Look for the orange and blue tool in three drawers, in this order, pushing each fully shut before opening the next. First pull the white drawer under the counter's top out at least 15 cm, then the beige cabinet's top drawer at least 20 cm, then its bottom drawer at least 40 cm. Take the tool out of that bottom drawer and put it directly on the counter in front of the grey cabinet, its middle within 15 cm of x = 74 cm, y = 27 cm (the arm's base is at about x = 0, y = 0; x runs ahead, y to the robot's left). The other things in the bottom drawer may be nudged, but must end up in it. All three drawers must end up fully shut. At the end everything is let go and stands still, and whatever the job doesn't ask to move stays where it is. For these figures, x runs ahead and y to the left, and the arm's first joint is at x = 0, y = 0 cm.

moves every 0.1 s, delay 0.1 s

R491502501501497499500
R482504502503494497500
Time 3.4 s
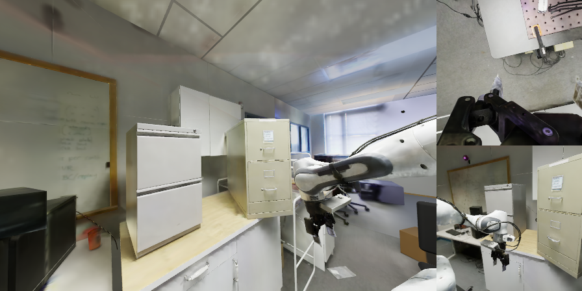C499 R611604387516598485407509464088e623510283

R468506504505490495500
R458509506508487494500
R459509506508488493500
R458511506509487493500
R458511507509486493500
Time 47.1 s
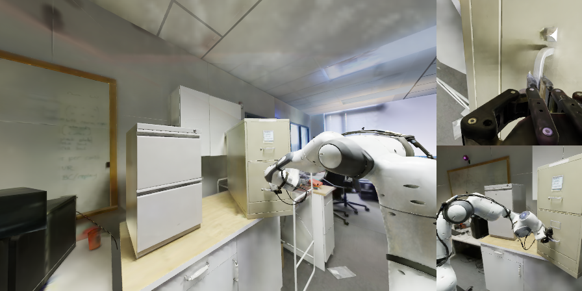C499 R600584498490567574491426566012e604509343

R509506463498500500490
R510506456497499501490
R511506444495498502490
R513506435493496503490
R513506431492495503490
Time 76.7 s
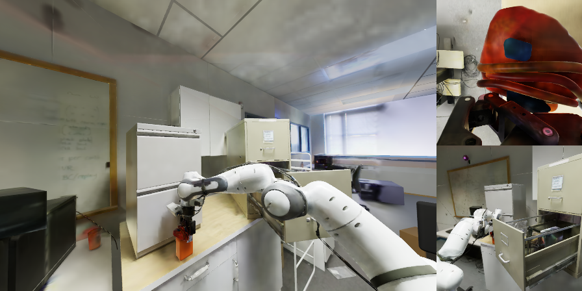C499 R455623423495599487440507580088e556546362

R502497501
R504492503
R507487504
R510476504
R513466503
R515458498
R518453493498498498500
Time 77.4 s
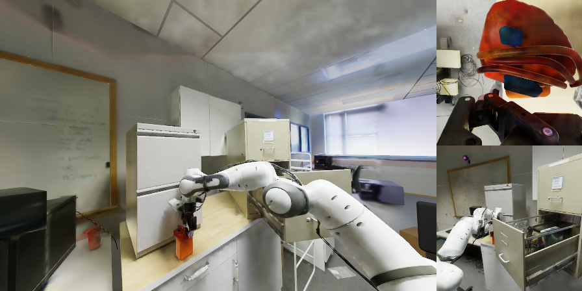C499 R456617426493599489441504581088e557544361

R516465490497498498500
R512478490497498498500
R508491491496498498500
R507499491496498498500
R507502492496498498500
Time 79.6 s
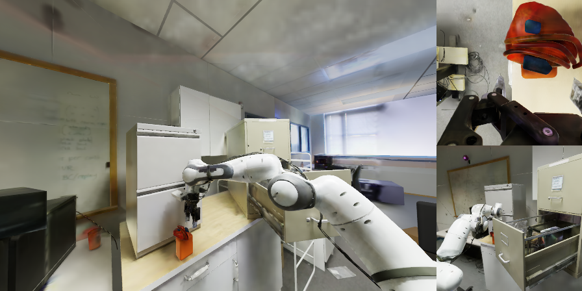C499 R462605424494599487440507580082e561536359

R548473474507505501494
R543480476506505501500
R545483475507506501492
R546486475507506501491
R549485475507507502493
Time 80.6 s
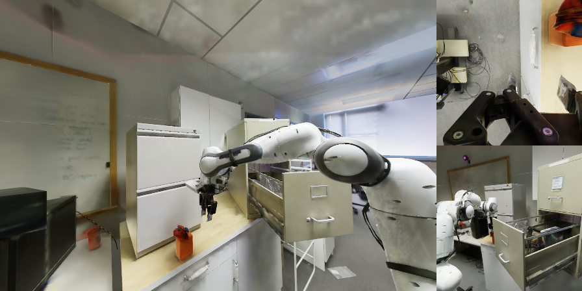C499 R484588411492600499444497583056e584511337

R543485480507507503491
R544485480507507503491
R547484479508508504491
R541488483507507504500
R542487482507507504491
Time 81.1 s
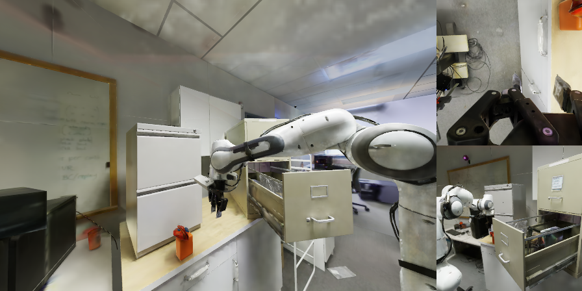C499 R497580404491599505447491584047e595505324

R544486481507507504491
R546485480507508504494
R539488484507507504500
R541488483507507504491
R542487482507507504491
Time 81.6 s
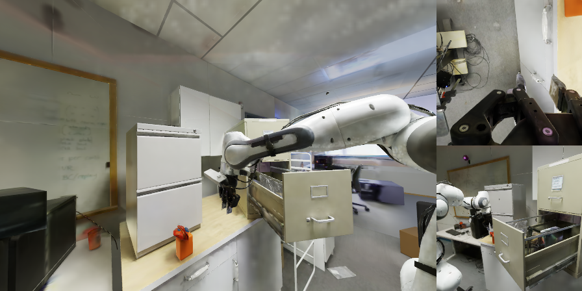C499 R509573397490599512451485586037e606503311

R546486481507508504494
R540489484506507503500
R542489482506507503492
R544488481506507503491
R548487479506507503492
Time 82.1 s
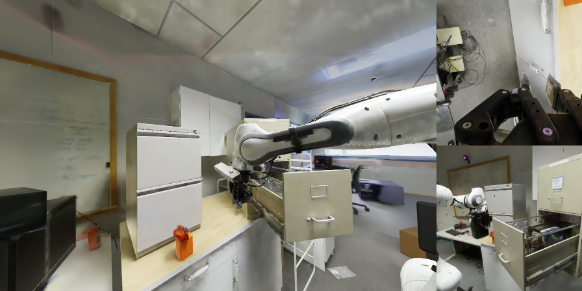C499 R520565392488597519454478586024e617505297

R543490482505507502500
R544489482506507502491
R546489483506507502491
R549488483506508502494
R544492486505507502500
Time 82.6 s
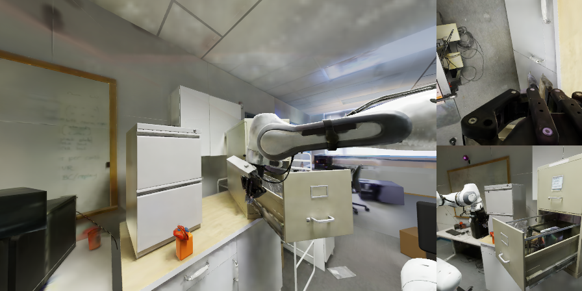C499 R532558385486596525458472586011e626510285

R546492489506508502494
R549492491507508501494
R553491492507509501495
R546494494506508501500
R548495496507508501500
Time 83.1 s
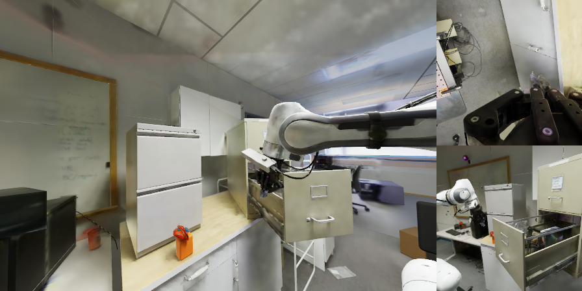C499 R545551380486594531464466587005e634518273

R550495499507508501500
R555495501507509501490
R547497502506508501496
R548498504506508501500
R550499507506508500500
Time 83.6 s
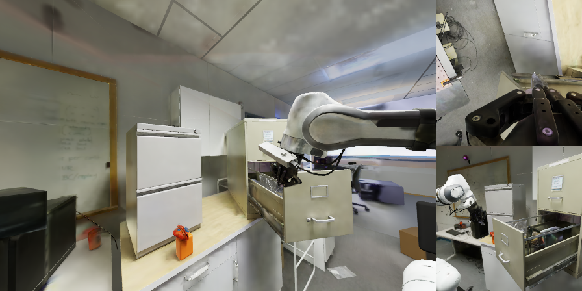C499 R559545378487591538472460587000e638526264

R555498509507508500500
R546501508506507500500
R547501508506507501500
R549501509506507500500
R554500511506508500500
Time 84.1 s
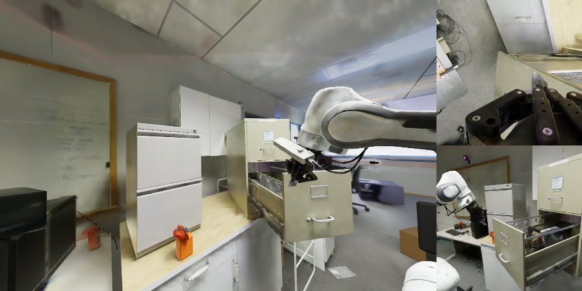C499 R574541380489589545480454586000e639533258

R545502509505506500500
R542503514505506500500
R541503520505506500500
R533505529504504500500
R522506537504503500500
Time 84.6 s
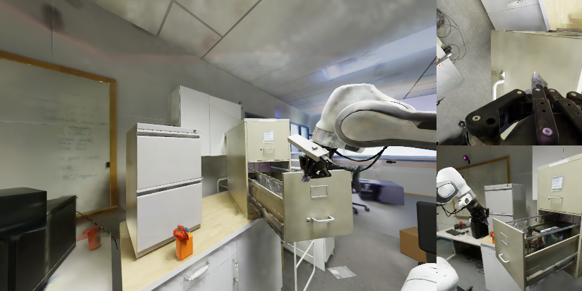C499 R588538383491586550487449585000e639537254

R511507538503501499500
R505508536
R502508534
R502506533
R503504532
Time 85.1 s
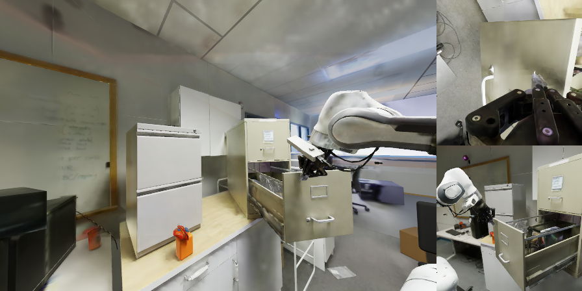C499 R591539391492586551488448585000e637533256

R504502531
R503502537
R501502546
R499502559505501500500
R498503571507501500500
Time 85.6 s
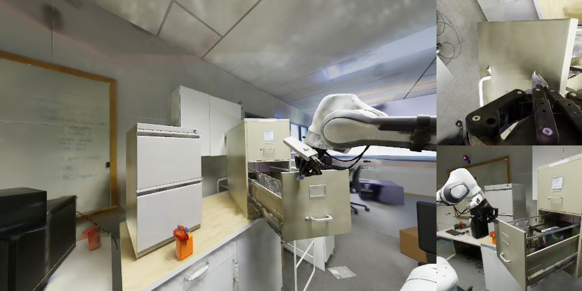C499 R590539396492586550488450586000e636529260

R498503569507501500500
R498503572508500499500
R498504572509500499500
R497504573509500499500
R499504563508501499500
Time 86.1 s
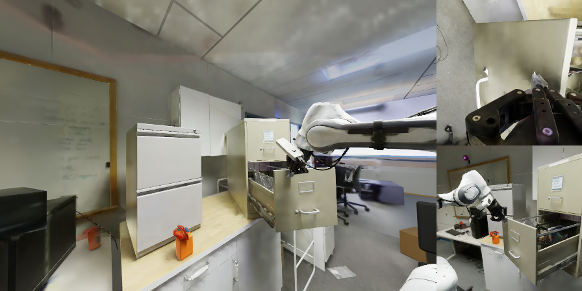C499 R588539413491583554489445583000e632520268

R499504564508501499500
R499505565509501499500
R498505568510500499500
R499505560509500499500
R499506562509500499500
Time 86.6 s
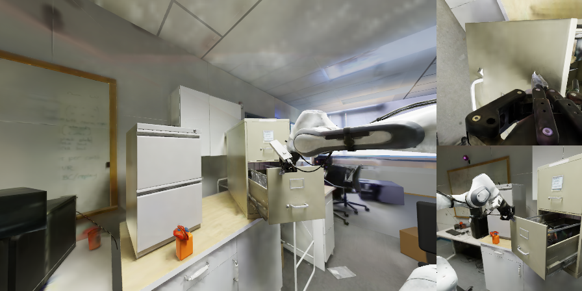C499 R586539429490579560490439579000e628514278

R499506563509500499500
R498506567509500499500
R499506559508500499500
R499507561508501499500
R499507563509501499500
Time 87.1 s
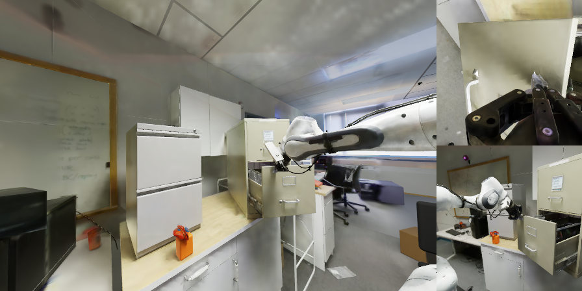C499 R583539444489575565491434575000e624508289

R498506567510501499500
R499506559509500499500
R499507561509500499500
R499507562509500499500
R497506565509500499500
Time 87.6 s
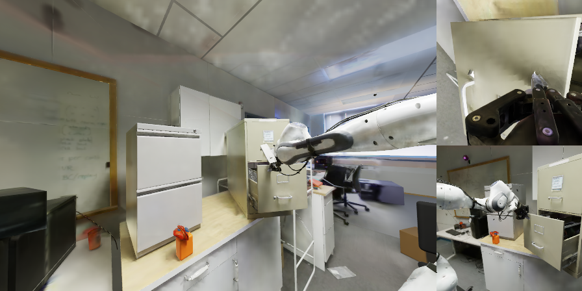C499 R582540460489570570492429570000e619505300

R498505557508500499500
R498505560508500500500
R497505562509500500500
R496505565509500501500
R497504557508500501500
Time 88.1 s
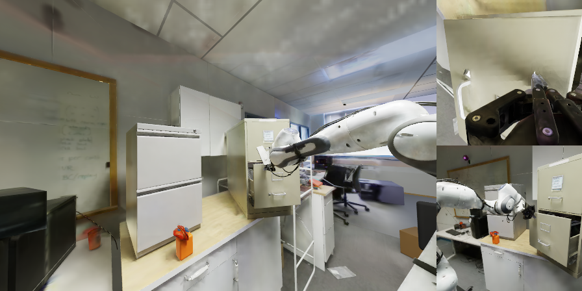C499 R580541475489565575492424565000e614503313

R496505559509500500500
R495504560509500500500
R495503556508500500500
R496503551506500500500
R497503544505500500500
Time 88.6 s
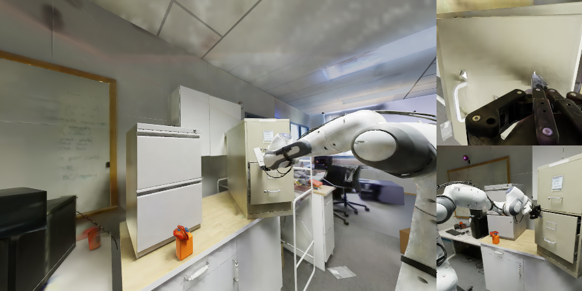C499 R578542490488561579492421560000e609504326

R498502538505500500500
R498501533505500500500
R499501529504500500500
R499501526504500499500
R499501524504501499500
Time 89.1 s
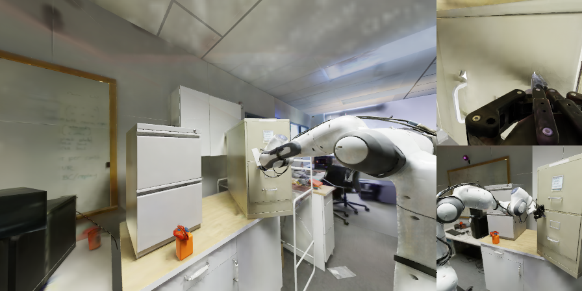C499 R577542499488560579492420560000e606506334

R500501522504501499500
R500501521504501500500
R500500500500500500500
hold
hold
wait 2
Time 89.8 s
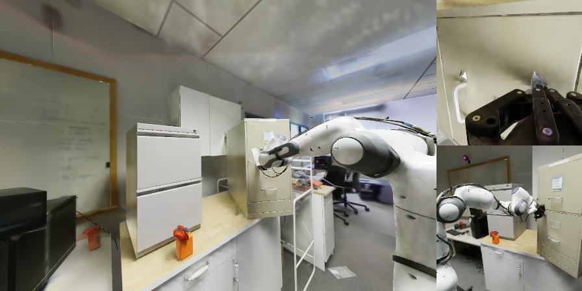C499 R577542500488560579492420560000e605506335

R501500494500500500514
R502500489500500500512
R505492480502500500540
R507482472504500500534
R508477464505501500540
